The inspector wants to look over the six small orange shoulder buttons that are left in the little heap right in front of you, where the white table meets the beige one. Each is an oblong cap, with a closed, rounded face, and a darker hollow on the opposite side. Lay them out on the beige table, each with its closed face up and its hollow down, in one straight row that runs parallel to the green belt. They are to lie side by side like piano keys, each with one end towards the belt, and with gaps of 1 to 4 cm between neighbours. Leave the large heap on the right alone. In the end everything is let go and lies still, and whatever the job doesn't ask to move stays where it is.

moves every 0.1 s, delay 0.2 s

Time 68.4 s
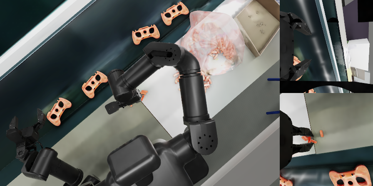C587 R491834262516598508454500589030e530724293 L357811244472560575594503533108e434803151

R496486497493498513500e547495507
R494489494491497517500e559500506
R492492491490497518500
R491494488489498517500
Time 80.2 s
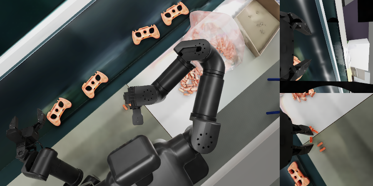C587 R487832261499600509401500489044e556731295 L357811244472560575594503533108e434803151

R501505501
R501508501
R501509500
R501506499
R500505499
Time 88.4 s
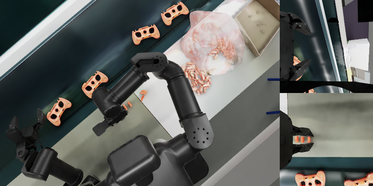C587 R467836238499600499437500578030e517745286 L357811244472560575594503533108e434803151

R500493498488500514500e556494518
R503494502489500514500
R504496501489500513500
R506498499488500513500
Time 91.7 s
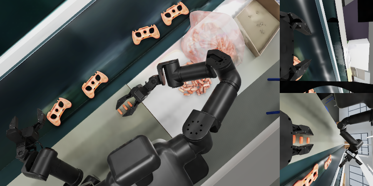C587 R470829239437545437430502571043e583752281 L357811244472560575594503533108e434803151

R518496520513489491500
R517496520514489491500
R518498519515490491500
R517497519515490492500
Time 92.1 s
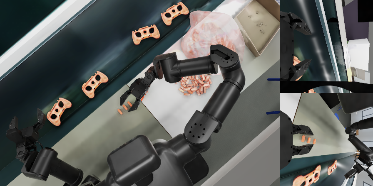C587 R477829246455565438420501559043e584745283 L357811244472560575594503533108e434803151

R518498518515489493500
R518499519515489493500e501496501
R518499518515490493500e501497500
R518500517515490494500
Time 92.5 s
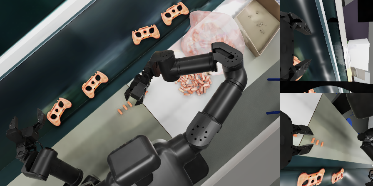C587 R485829253473582449411500546043e584740284 L357811244472560575594503533108e434803151

R519501516515489494500
R518501515515490495500
R511500509509494497500
R510500506508494497500
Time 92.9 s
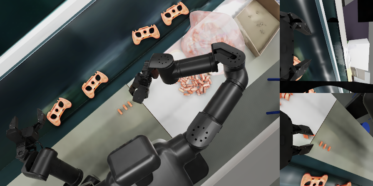C587 R494830262489594468405500531043e585739284 L357811244472560575594503533108e434803151

R511502509510493497500
R510501506509494498500
R506501503505497498500
R505501503506496498500
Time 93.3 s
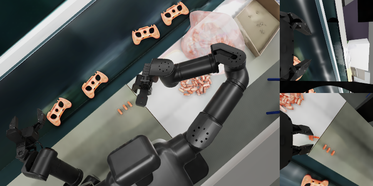C587 R498830265495598479403499523043e585738285 L357811244472560575594503533108e434803151

R505502504508494498500
R506502503509493498500
R506501502507495498500
R505502501507495499500
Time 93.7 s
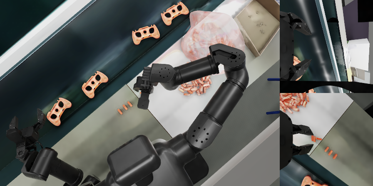C587 R499831268498599488402500518043e584738285 L357811244472560575594503533108e434803151

R504503502509494499500
R504503499505496499500
R502502496
R501501498
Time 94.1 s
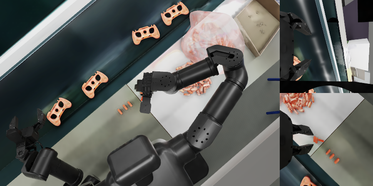C587 R501831269499600500401499511043e584738285 L357811244472560575594503533108e434803151

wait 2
R502503498
R502506498
R502505498
R501506499
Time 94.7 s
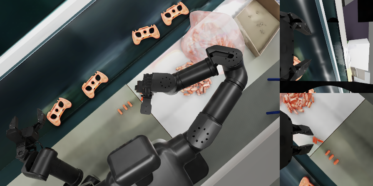C587 R501832269500600500401500510043e584739285 L357811244472560575594503533108e434803151

R500507500
R501506500
R501506500
R500506500
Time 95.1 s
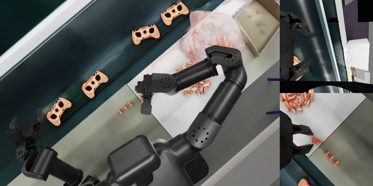C587 R502834268500600500401500510043e583739285 L357811244472560575594503533108e434803151

R501505499
R501502499
R501501500500500500481
R501501500500500500481
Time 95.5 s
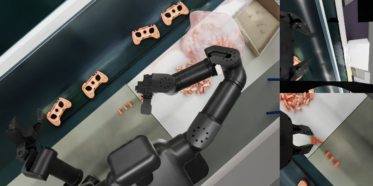C587 R502836268500600500401500510044e583740285 L357811244472560575594503533108e434803151

R501501500500500499485
R500501500500500499494
R500501500500500500495
R501501500500500500495
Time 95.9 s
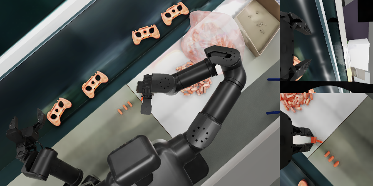C587 R501836268500600500401500510030e583740285 L357811244472560575594503533108e434803151

R501501500500500500495
R501501500500500500505
hold
R501496500
R501492499
R499487498496502500500
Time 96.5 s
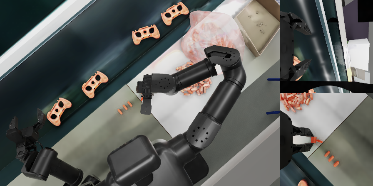C587 R501836268500600500401500510030e583740285 L357811244472560575594503533108e434803151

R496485499493503501500
R491487499489506502500
R488491496486509503500
R483494493486509504500
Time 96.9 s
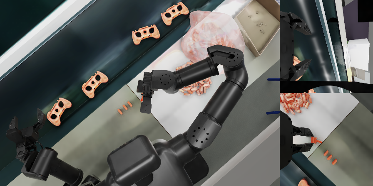C587 R502832266500600491401501513030e584738285 L357811244472560575594503533108e434803151

R481496489486509504500
R481497486487509504500
R481497486488509504500
R481498484490508504500
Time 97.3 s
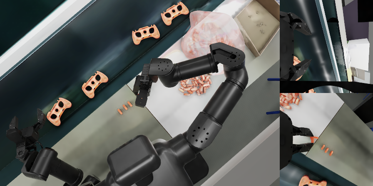C587 R495830262493596471404501526030e584738285 L357811244472560575594503533108e434803151

R480498484492508503500
R481499484494509502500
R481499485495509503500e494511500
R482498483497508502500e493512501
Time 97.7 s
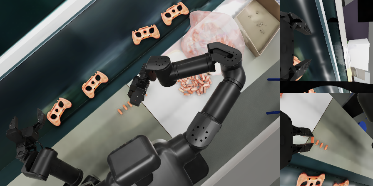C587 R488829255484590460408500538030e582740286 L357811244472560575594503533108e434803151

R481499482498508501500
R480498481501508500500
R481499482503508498500
R481498481505507497500
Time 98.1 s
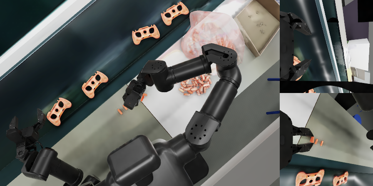C587 R480830249477589461415500552030e576745287 L357811244472560575594503533108e434803151

R480498481506507497500
R480497481507507495500
R480498481508507494500
R479498481510507493500
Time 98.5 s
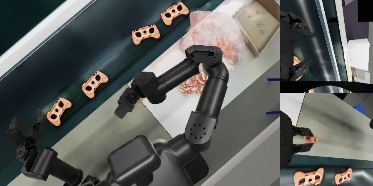C587 R474831244478593471421501562030e563750289 L357811244472560575594503533108e434803151

R482498481509507492500
R486497485505504496500
R488499497507505494500e445472502
R489502498509506493500e444474497
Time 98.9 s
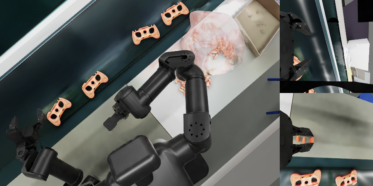C587 R469831237485597483427501569030e539759287 L357811244472560575594503533108e434803151

R490504499509506492500e450479492
R493504500506504494500e465482494
R494504501505503496500
R497505502505503495500
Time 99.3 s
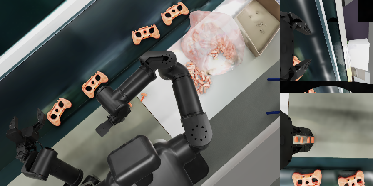C587 R466833235494600493433501574030e521751286 L357811244472560575594503533108e434803151

R497506499505503495500
R497505500503502497500e483476498
R499504501e491476502
R498501506502499501515
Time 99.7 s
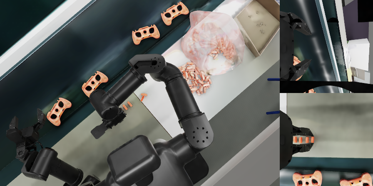C587 R465836234501600498436502577030e512746284 L357811244472560575594503533108e434803151

R500500503501499501515
R500499500500500500512e497488501
R499499500500500500505e497488501
R499499502
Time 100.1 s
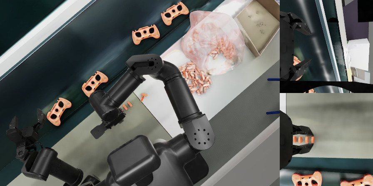C587 R465836235500600499436501577042e510741284 L357811244472560575594503533108e434803151

hold
hold
hold
hold
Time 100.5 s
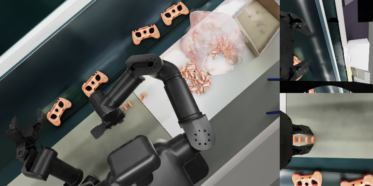C587 R464836236500600500436500577043e510739284 L357811244472560575594503533108e434803151

hold
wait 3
R500496500
R500492500
R500488501500504500500
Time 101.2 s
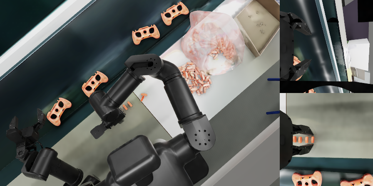C587 R465836236500600500436500577043e510738284 L357811244472560575594503533108e434803151

R500487502500508500500e500480503
R502492505500514500500e505483505
R505497510501519500500
R510500511501520500500
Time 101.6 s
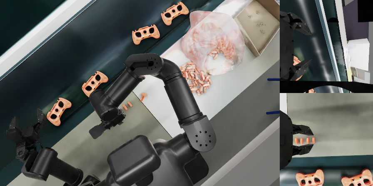C587 R465832235500600499442501581043e510734285 L357811244472560575594503533108e434803151

R512500512501520500500
R514500511500520499500
R514500511500520499500
R513500511500519500500e526507509
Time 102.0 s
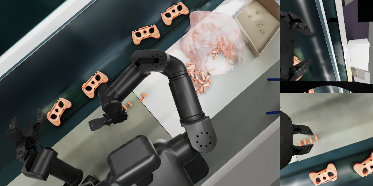C587 R468831239500600500467500594043e516732288 L357811244472560575594503533108e434803151

R513500510500519500500e528509509
R514501508499520500500
R513500508499520500500
R514500509499520499500
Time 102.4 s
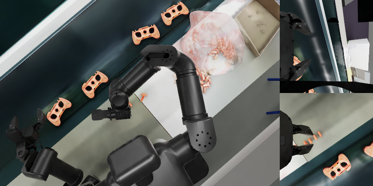C587 R473831244499600501498499600043e527734292 L357811244472560575594503533108e434803151

R514501508499520499500
R514501509499520499500
R515501508499520499500
R515501509500520500500
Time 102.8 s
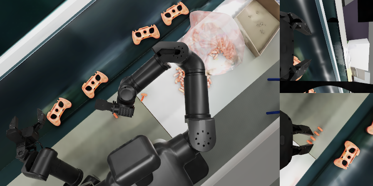C587 R477830247499600500523500597043e537736294 L357811244472560575594503533108e434803151

R515501508500519500500
R515501507499519499500
R514501507499520499500
R514501508499520500500
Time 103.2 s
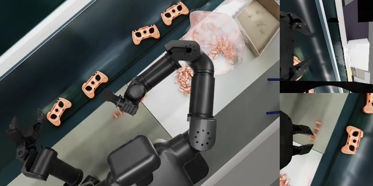C587 R482830252499600501552500585043e549738294 L357811244472560575594503533108e434803151

R514501508499520500500
R514501509499520499500
R513501508499519499500
R513501508500519500500
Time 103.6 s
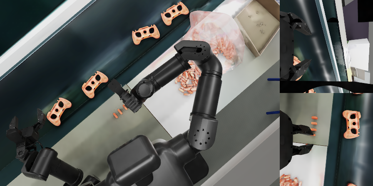C587 R487831256500600500574500567043e558740293 L357811244472560575594503533108e434803151

R513501508500520500500
R513501508499520500500e517498496
R513501509499520499500e515497497
R514501510500519499500
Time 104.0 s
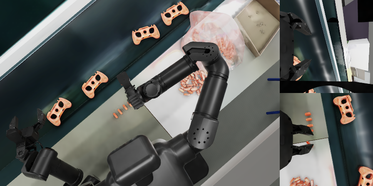C587 R492831259499600500590501544043e565741292 L357811244472560575594503533108e434803151

R513501508500518499500
R510501503499511499500
R507501503499510500500
R507500504500513500500
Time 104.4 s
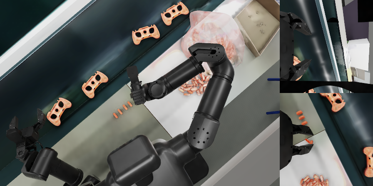C587 R496831263500600500597500523043e570741290 L357811244472560575594503533108e434803151

R507501504500513500500
R507501503500515500500
R507501504500518500500e501499500
R505501501499511499500e498497501
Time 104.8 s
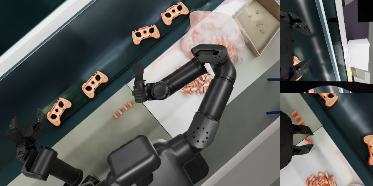C587 R498831265499600501600501502043e572742289 L357811244472560575594503533108e434803151

R503501501499508499500
R502502502500510500500
R502502500500507500500
R501501497
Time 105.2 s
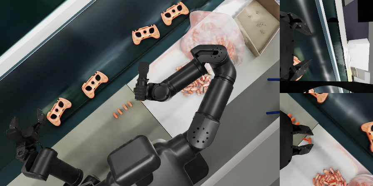C587 R500832266500600500599500488043e572742289 L357811244472560575594503533108e434803151

hold
hold
hold
hold
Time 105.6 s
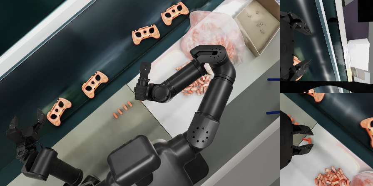C587 R500832265500600500599500484043e572742289 L357811244472560575594503533108e434803151

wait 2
R501502499
R502504497
R502506496
R503507495
R502507497
R502507498
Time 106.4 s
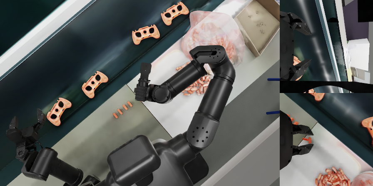C587 R500834265500600500599500484043e572743289 L357811244472560575594503533108e434803151

R501506500e496496502
R501506500e496495503
R500502502
R500501501
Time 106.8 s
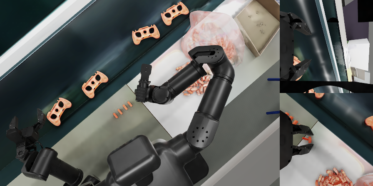C587 R501836264500600500599500484043e571743289 L357811244472560575594503533108e434803151

R500501501500500500481
R501501501500500500481
R501501501500500500485
R501501501500500500494
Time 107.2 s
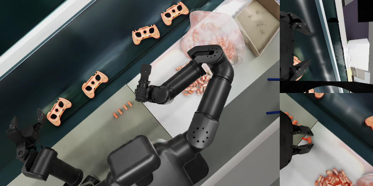C587 R500836264500600500599500484031e570743290 L357811244472560575594503533108e434803151

R501501500500500500495
R501500500500500500495
R501496500500500500495
R501492500500500500505
R499487500502496500500
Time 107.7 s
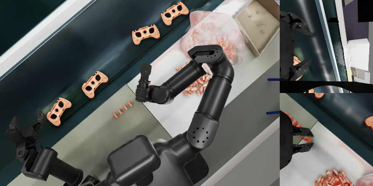C587 R501836264500600500599500484030e571742290 L357811244472560575594503533108e434803151

R497485500504492500500
R494489497506487500500
R492493494508484500500
R490496491509482500500e471492509
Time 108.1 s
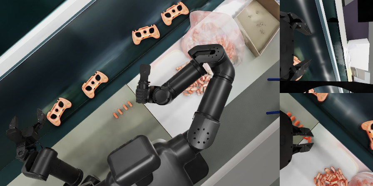C587 R500831264500600505600500494030e568740291 L357811244472560575594503533108e434803151

R488498489509481500500e466491509
R487498490509481501500
R487498489508482502500
R488498489508482502500
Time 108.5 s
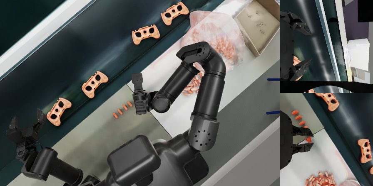C587 R495830261496598518598501519030e557738294 L357811244472560575594503533108e434803151

R488499489509482502500e464491503
R488499489508482503500e463490502
R488498489508481503500
R488498490508482504500
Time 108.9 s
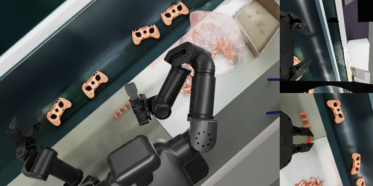C587 R490830257486595527590501543030e546737295 L357811244472560575594503533108e434803151

R488499489508482505500
R488500489507482505500
R489500489507482505500e479495497
R487500490506482506500e481495497
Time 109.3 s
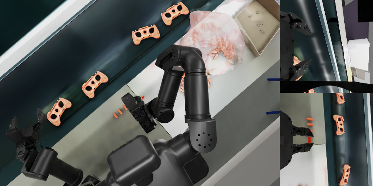C587 R485829253473591532578501562030e538736294 L357811244472560575594503533108e434803151

R488500490506482506500
R488500491506482506500
R488500490506482507500
R487499491505483507500
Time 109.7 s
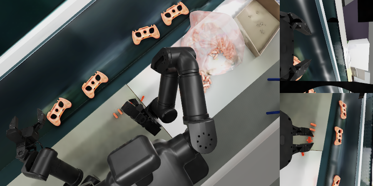C587 R479829248455584530557501582030e531734293 L357811244472560575594503533108e434803151

R488500490504483507500
R487500491504482508500e513500503
R488501491504483508500e518502504
R488500493503484508500
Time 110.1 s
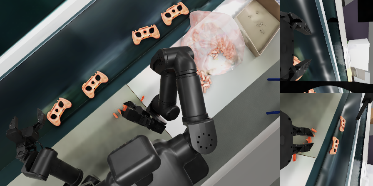C587 R473828244441577523537501593030e530733293 L357811244472560575594503533108e434803151

R488500490502483508500
R488500492502483509500
R488501492502483509500e520501503
R488502493501483509500e524502503
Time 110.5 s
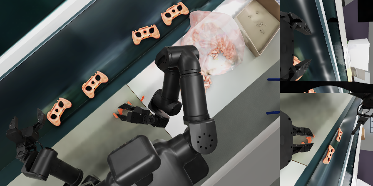C587 R467828239426567506509501600030e536732294 L357811244472560575594503533108e434803151

R487500493500484509500
R487500492500484509500
R487500492499484509500e514505501
R487501492498483509500e516508500
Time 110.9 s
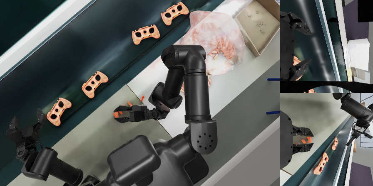C587 R463828235420559489487501599030e541733295 L357811244472560575594503533108e434803151

R486501493498484509500
R486500493498484509500
R487500492497483508500
R490504493496484507500e502518497
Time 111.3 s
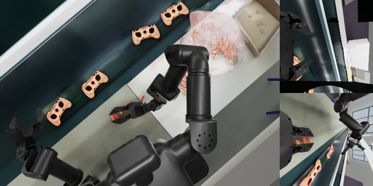C587 R458828230419546464460501592030e544736295 L357811244472560575594503533108e434803151

R492507495497487507500e503522496
R494507498497491506500
R496506497497492504500
R497507497498492503500
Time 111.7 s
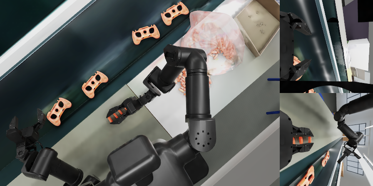C587 R455830228423538448444501583030e543741294 L357811244472560575594503533108e434803151

R498507498498493503500
R498505499499496502500
R499505499
R499501498499500501515
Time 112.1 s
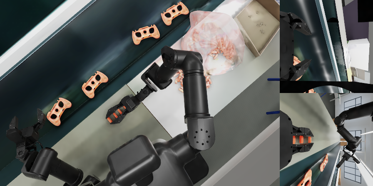C587 R454833228428533439436500576030e541747292 L357811244472560575594503533108e434803151

R499500498499500500515
R499499498500500500512
R499499499500500500505
hold
